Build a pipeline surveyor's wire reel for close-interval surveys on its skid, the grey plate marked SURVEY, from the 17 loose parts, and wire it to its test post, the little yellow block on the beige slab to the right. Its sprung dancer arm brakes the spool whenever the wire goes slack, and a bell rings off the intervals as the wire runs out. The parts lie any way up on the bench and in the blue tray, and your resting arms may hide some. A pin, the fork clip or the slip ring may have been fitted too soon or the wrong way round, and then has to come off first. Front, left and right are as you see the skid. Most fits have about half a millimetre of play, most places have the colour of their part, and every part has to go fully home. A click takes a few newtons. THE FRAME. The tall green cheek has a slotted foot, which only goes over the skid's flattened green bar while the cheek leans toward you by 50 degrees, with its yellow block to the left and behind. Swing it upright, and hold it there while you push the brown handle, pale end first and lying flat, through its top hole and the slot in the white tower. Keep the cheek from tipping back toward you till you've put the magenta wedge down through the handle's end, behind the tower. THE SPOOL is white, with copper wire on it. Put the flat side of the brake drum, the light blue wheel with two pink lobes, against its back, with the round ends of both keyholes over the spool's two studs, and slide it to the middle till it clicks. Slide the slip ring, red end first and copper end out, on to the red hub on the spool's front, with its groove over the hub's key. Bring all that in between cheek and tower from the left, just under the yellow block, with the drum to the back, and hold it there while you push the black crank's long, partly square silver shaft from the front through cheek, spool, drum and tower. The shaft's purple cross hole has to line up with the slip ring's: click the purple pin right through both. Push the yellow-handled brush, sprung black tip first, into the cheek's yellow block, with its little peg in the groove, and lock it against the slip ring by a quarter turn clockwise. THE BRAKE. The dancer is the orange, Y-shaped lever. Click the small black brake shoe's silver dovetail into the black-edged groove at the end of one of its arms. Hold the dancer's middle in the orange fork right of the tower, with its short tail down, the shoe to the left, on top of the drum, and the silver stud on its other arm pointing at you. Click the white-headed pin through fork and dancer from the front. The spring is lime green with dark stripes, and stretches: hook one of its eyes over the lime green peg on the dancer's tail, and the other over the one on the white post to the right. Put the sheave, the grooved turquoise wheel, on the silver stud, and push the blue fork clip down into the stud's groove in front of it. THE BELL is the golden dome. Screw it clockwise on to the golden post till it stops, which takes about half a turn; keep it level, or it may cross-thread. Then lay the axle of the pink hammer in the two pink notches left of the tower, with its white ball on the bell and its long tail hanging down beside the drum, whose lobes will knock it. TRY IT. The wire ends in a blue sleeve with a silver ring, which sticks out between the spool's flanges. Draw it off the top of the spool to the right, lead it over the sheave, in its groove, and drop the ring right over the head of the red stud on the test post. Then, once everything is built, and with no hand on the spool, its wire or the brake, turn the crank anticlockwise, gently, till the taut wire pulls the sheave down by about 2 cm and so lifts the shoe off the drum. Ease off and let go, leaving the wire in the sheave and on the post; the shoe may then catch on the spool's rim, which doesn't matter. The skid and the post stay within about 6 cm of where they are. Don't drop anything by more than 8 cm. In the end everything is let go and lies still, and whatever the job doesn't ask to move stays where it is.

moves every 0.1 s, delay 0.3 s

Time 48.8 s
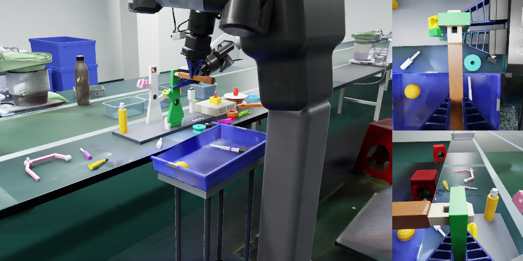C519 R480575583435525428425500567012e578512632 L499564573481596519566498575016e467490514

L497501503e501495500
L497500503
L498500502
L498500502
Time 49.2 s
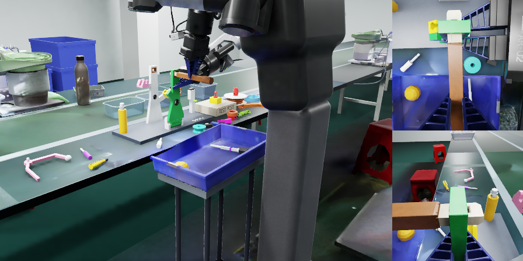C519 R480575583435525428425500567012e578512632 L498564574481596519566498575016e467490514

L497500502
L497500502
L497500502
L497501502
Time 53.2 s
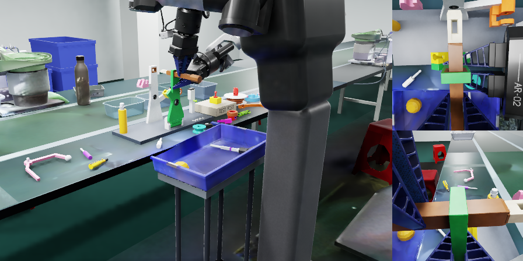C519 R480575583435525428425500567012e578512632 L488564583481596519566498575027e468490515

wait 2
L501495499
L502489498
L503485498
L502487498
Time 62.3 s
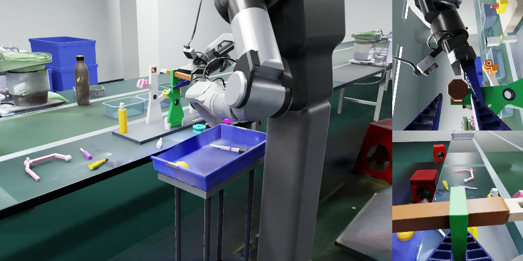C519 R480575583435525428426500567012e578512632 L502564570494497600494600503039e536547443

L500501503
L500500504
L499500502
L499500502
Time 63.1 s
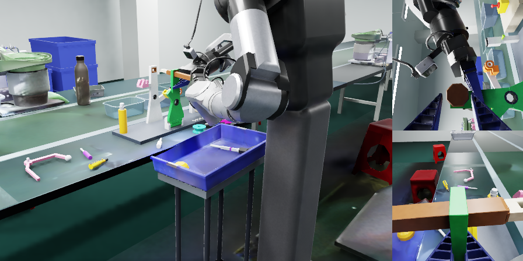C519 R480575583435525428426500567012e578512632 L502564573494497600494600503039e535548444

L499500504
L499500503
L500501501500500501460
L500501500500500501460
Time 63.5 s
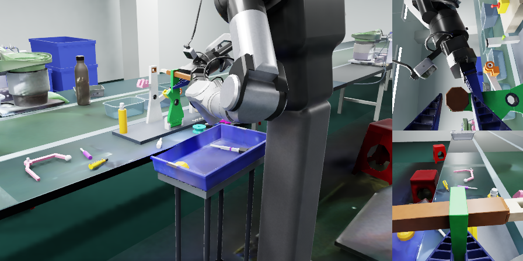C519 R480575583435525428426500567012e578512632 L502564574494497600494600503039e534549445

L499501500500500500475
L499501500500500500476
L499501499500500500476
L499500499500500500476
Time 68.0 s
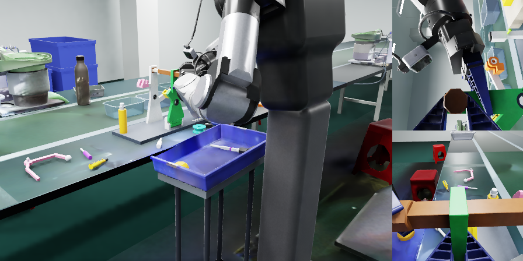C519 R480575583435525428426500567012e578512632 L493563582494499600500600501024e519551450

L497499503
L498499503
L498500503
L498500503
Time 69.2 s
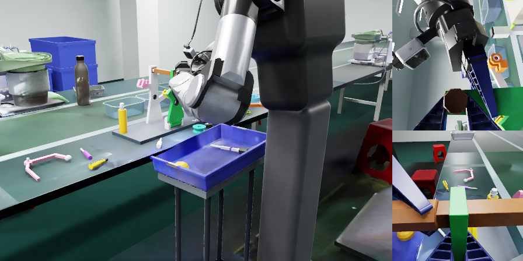C519 R480575583435525428426500567012e578512632 L489563586494499600500600501024e515552453

L498500503
L498500503
hold
hold
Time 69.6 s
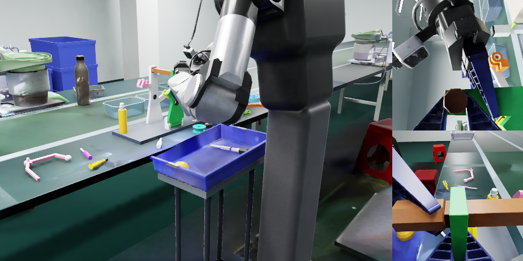C519 R480575583435525428426500567012e578512632 L488563587494499600500600501024e514553454

hold
hold
hold
L499499501
L499499501
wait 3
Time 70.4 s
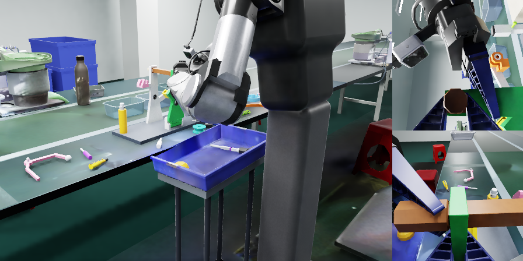C519 R480575583435525428426500567012e578512632 L488563587495499600500600501024e513553454

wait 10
R500500500500500500517
R500500500500500500517
R501500499499499499512
R503500493
R503501493
R503501494
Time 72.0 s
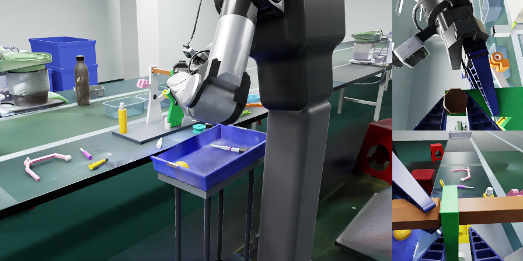C519 R479575585434525429427499568027e579512632 L488563587495499600500600501024e513553454

R502501496
R505500500
R506499505
R507498508
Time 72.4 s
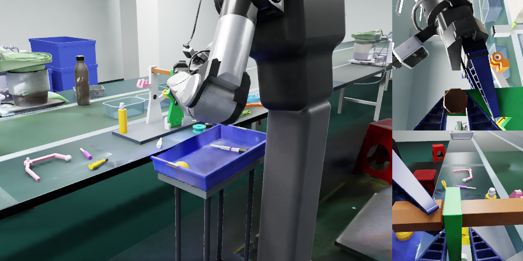C519 R480575583435525428425500567028e579512632 L488563587495499600500600501024e513553454

R506498507
R506498506500500500500
R505498505
R504499504
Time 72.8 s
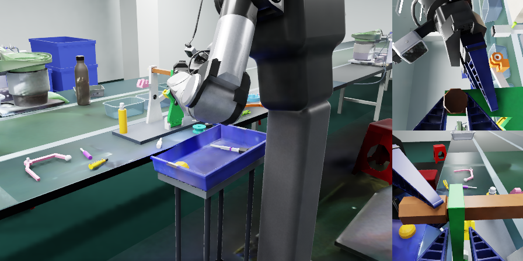C519 R482574586436525428425500567028e580511632 L488563587495499600500600501024e513553454

R504499503
R504499504e508502502
R504499504e508503502
R502498504
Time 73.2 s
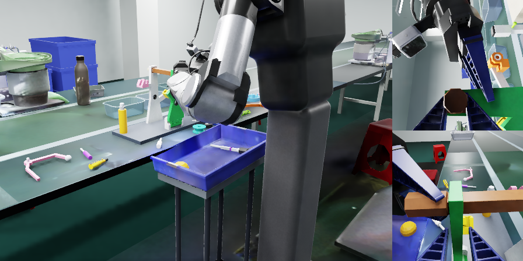C519 R483573587435525428425500567028e582511633 L488563587495499600500600501024e513553454

R502498503
R503499503
R503499503
R503499503
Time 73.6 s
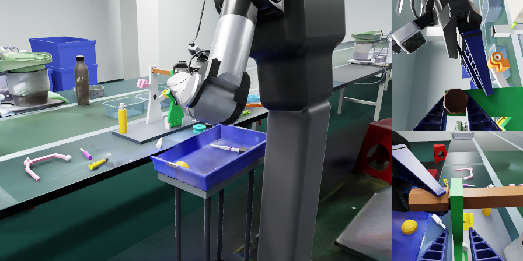C519 R485573589436525428425500567028e583511634 L488563587495499600500600501024e513553454

R503498503500500501500
R503499503
R502499502
R502498502
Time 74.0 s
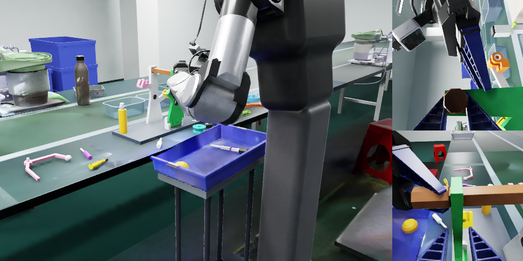C519 R486573590435525428425500567028e584511634 L488563587495499600500600501024e513553454

R503498503
R503498503
R502499502
hold
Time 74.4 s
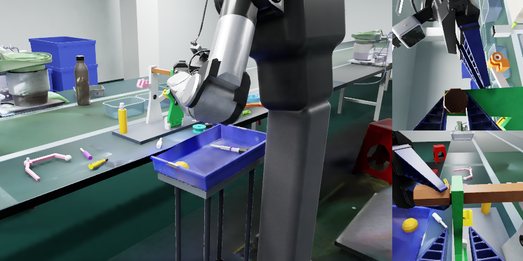C519 R487572591435525428425500567028e585511635 L488563587495499600500600501024e513553454

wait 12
R501501500500501499500e503499501
R504505500500504498500e509501502
R508509499499507497500e517504504
R513513498498509496500e524507504
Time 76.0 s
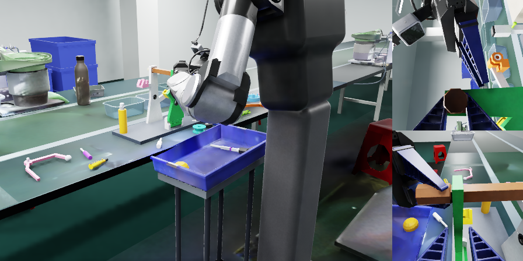C519 R487572591435525428426500567028e586511635 L488563587495499600500600501024e513553454

R516513498498510495500e529507504
R520512499498512494500e534506504
R522509499499513494500e538504503
R525507498500513494500e540502501
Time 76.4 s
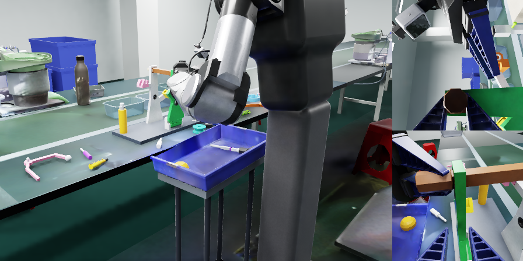C519 R491576592429528435434503575028e594512636 L488563587495499600500600501024e513553454

R526502499501513494500e540499499
R527499500502513494500e538496498
R526495500502512495500e535495497
R524494499502509496500e529493496
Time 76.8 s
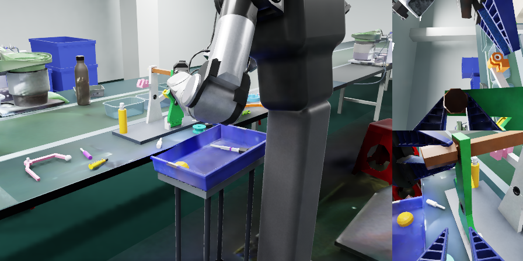C519 R502581594420536453452508587028e611513637 L488563587495499600500600501024e513553454

R520494500503508497500e523493496
R516494500502506497500e518494497
R510495498501503498500e511496498
R503498499e504499499
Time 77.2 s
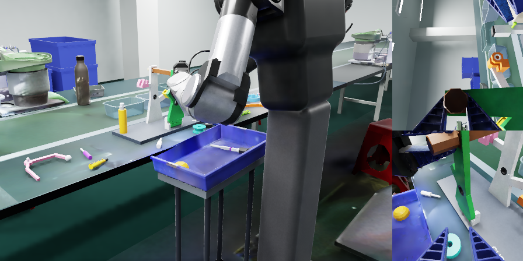C519 R511580595416543467467506594028e623511636 L488563587495499600500600501024e513553454

hold
hold
hold
hold
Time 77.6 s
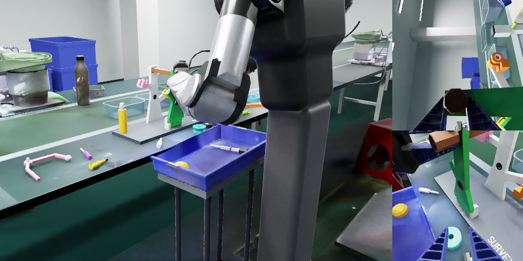C519 R514579595416545470469506595028e626510635 L488563587495499600500600501024e513553454

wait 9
R500501499e502504499
R499505496500502500500e503511496
R499511493500505500500e504521493
R499515491500508499500e506530488
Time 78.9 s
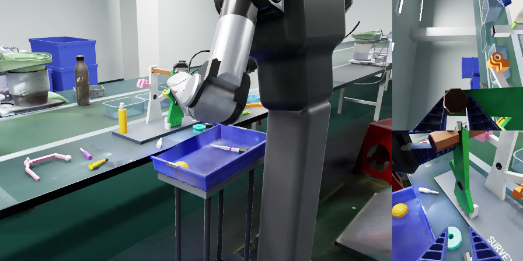C519 R514579595416545470469506595028e627511635 L488563587495499600500600501024e513553454

R501517493500511498500e510537482
R503518496500513497500e514541475
R508521503500516495500e518543468
R515522511500519492500e522541461
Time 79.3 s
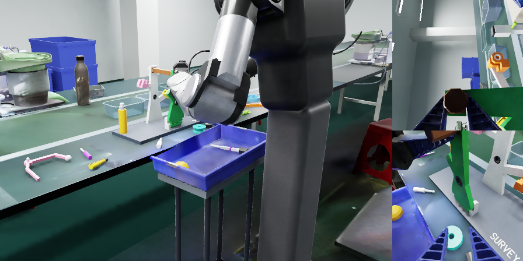C519 R513584592413546480481506598028e630522629 L488563587495499600500600501024e513553454

R525524517500522490500e524536455
R534525521499523488500e525530452
R542527522499521487500e525523451
R546525521499520486500e523516453
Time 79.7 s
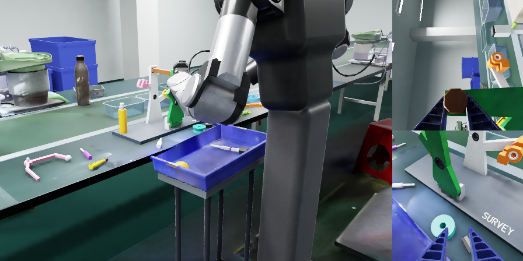C519 R519593597416555505509505599028e637538615 L488563587495499600500600501024e513553454

R546523516498517486500e518510459
R538517511498512489500e514505469
R525511506499507493500e509502481
R511505500499502497500e504500492
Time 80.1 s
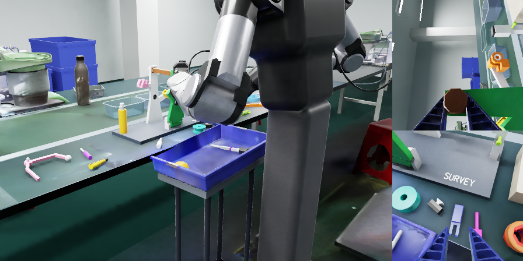C519 R534602605431568525536502593028e645546599 L488563587495499600500600501024e513553454

R503502498
R501502498
R501502498
R501502498
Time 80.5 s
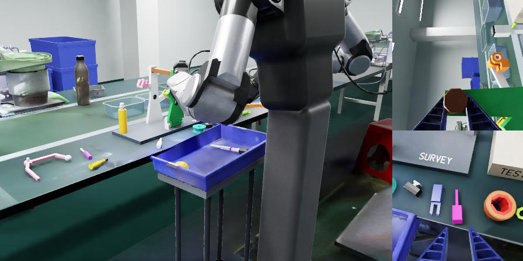C519 R542606608439573531546500589028e648547592 L488563587495499600500600501024e513553454

R501502498
R501502499
hold
hold
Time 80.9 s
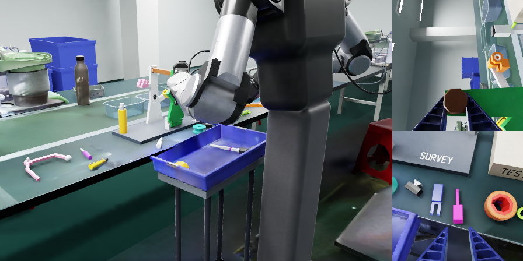C519 R542606608439573530545500589028e648547592 L488563587495499600500600501024e513553454

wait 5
R497503501
R494507502
R491508503501501501505
R492509503501501501505
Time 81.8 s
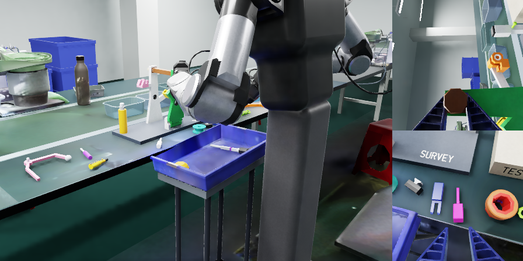C519 R542606608439574530545500589028e647547591 L488563587495499600500600501024e513553454

R492509502
R491508503
R491508503
R491508503
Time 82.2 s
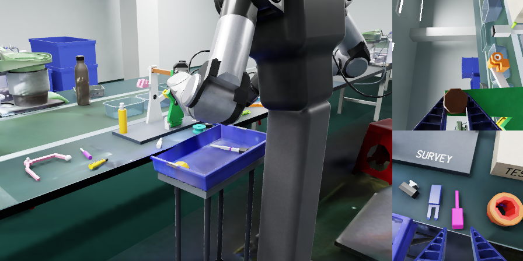C519 R540610609439573531546499589032e645550591 L488563587495499600500600501024e513553454

R491509503
R491508503
R495505501500499500469
R497501499500499500468
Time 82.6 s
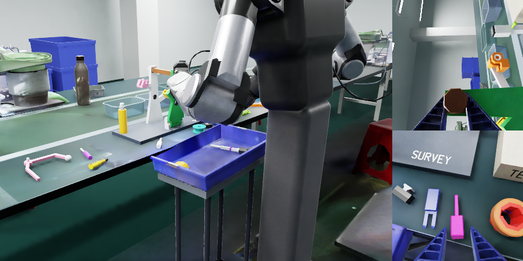C519 R536614611439573532546500589032e642551591 L488563587495499600500600501024e513553454

R499500499500500500482
R499500499500500500486
R499500499500500500486
R499500499499500500486
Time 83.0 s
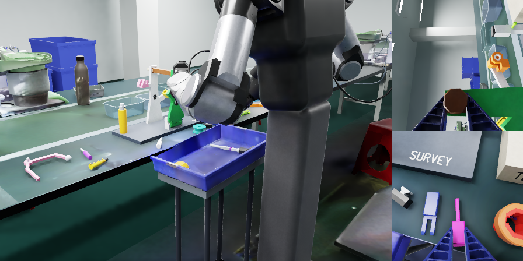C519 R535615611439573531545500589016e640552592 L488563587495499600500600501024e513553454

R500494499
R500488500
R499484501
R499485501
R499485501
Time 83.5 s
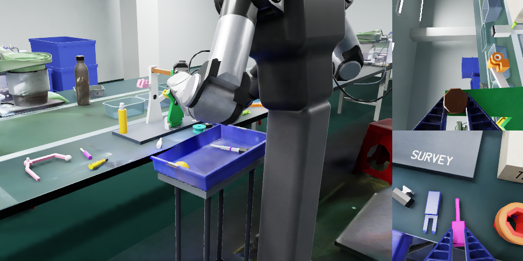C519 R535613611440574531545500589016e640552592 L488563587495499600500600501024e513553454

R499484501
R498483501
R498485501
R499491501
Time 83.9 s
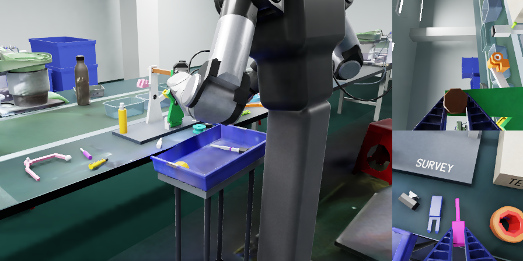C519 R535608611440574531545500589016e641551594 L488563587495499600500600501024e513553454

R499496501
hold
hold
hold
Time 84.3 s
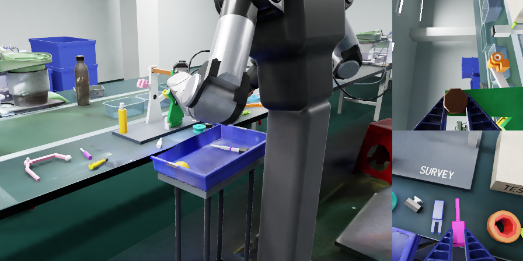C519 R535604611439573531545500589016e640551595 L488563587495499600500600501024e513553454

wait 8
R500499501501499500490e501498502
R498496501503495501490e502493511
R495493502505490501490e503486523
R494490503507486501490e503478534
R496488505509483501490e503470541
R500488506509482499490e503461543
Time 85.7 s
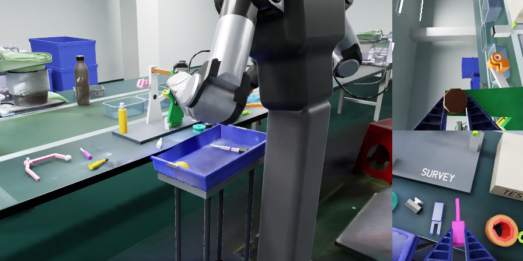C519 R534603612437572530541498591016e641548599 L488563587495499600500600501024e513553454

R505488509509482498490e501454542
R510488512509483497490e501447539
R516489516509485495490e501443533
R519487519508487495490e501442525
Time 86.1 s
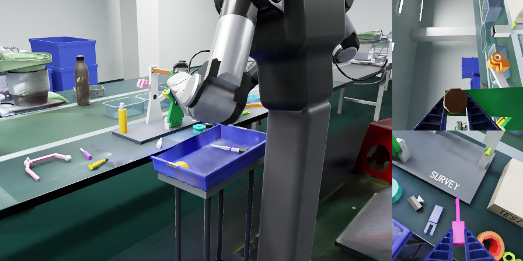C519 R534598614431569522517486597016e642535614 L488563587495499600500600501024e513553454

R521486522507490495490e502444517
R521487522506493495490e502449510
R519488519505495495490e501458505
R515490515504497496490e501468501
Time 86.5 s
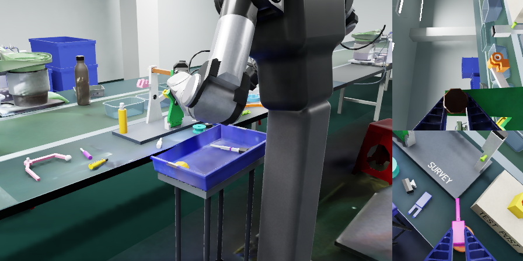C519 R540593621431571516496474596016e643512627 L488563587495499600500600501024e513553454

R509494509502498498490e501481500
R504498503e501493500
hold
hold
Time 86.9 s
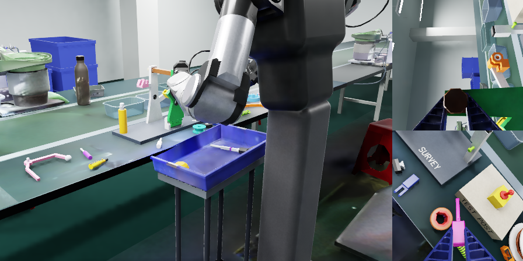C519 R547588629435574516487468594016e643496630 L488563587495499600500600501024e513553454

hold
hold
hold
hold
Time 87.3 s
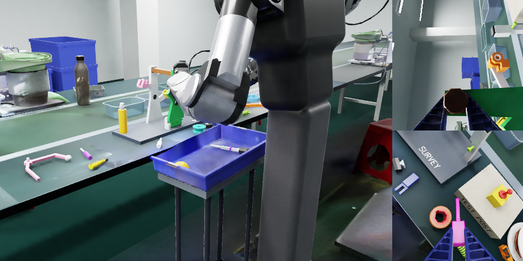C519 R547588629435574516487468594016e643495629 L488563587495499600500600501024e513553454

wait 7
R497499502501500501490e500502500
R488495507501500504490e498503501
R477489515502500508490e496504503
R467482522503499512490e493505504
R460477526503497514490e491506505
R455473528504496515490e488506506
R451468529504494516490e485507508
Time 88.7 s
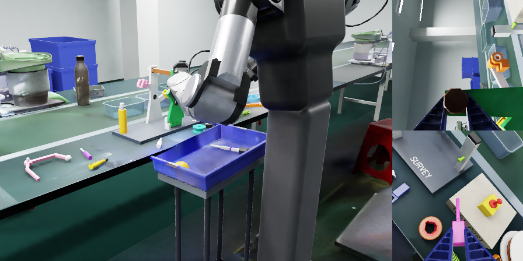C519 R541584634429568518490465593016e642496630 L488563587495499600500600501024e513553454

R452466527504491515490e483506508
R454465526504490512490e481505509
R457468523504489509490e478503509
R461470522505488506490e475501509
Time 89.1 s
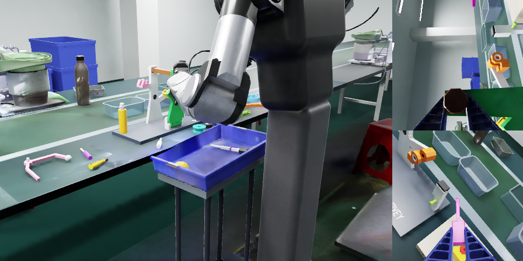C519 R519570646412547513490457590016e636498633 L488563587495499600500600501024e513553454

R468477523505488501490e473498509
R474482526505490497490e472497508
R481487530506492493490e472496507
R487490534506495489490e471493506
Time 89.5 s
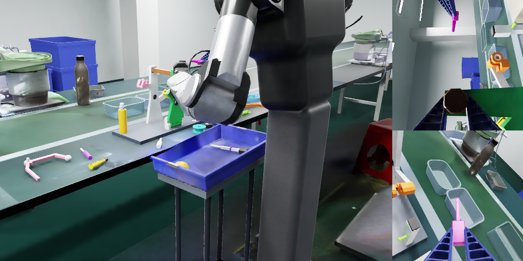C519 R504558654408539498478451584016e626499637 L488563587495499600500600501024e513553454

R494492539506499486490e471490505
R500492544506503485490e472488503
R506490547505506485490e473487502
R511487547505509485490e475486500
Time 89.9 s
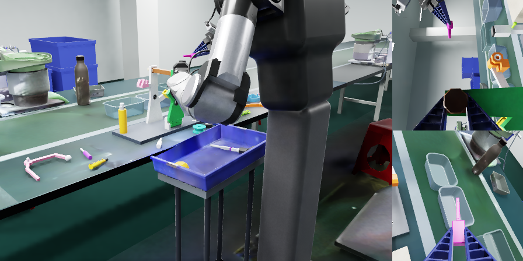C519 R499555667416554495463450578016e615496639 L488563587495499600500600501024e513553454

R515485546505511486490e477486499
R516483541504512488490e480487498
R517483535503512489490e482488498
R515484528503510492490e485490498
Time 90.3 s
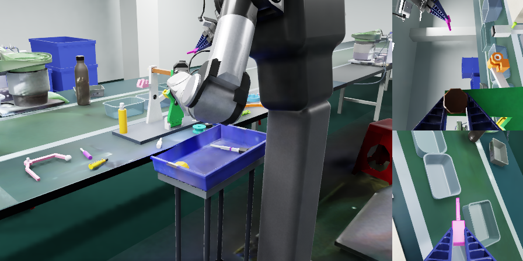C519 R504551687430571508461453579016e605491640 L488563587495499600500600501024e513553454

R511487520502508495490e490492498
R507493511501505497490e493495499
R501497503e496498499
hold
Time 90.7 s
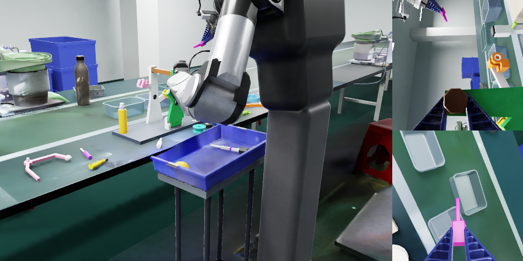C519 R510546698441578520467454583016e600487639 L488563587495499600500600501024e513553454

hold
hold
hold
hold
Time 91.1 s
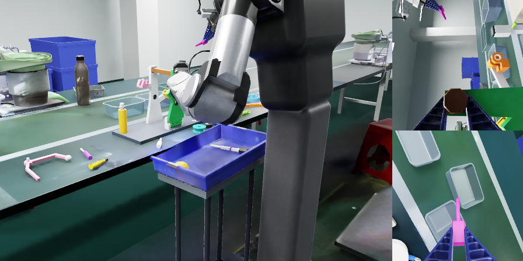C519 R512545700443579522469454583016e598486639 L488563587495499600500600501024e513553454

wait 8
R494501494501496498490e495500499
R478506477505487493490e484501498
R459511454510475489490e471503495
R444513432514463485490e460504491
R437511417519455482490e450503485
R435507407523451482490e445502478
R439502402526448482490e445501472
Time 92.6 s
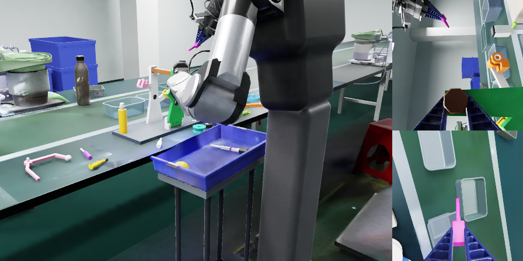C519 R497549683451586516436452560016e587487636 L488563587495499600500600501024e513553454

R446497402529449484490e447500466
R453492405529452487490e453500463
R462490413528457489490e459500462
R471488426524465492490e468500465
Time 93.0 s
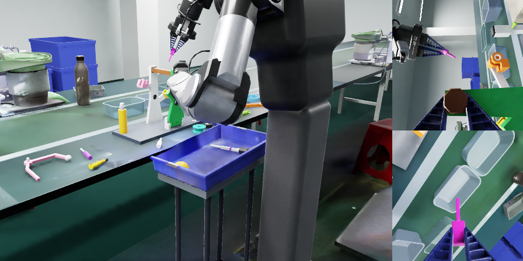C519 R472551644463591519408467480016e566488625 L488563587495499600500600501024e513553454

R480490443518474494490e477500472
R489493466511485497490e487500483
R496497488504494499490e496499494
hold
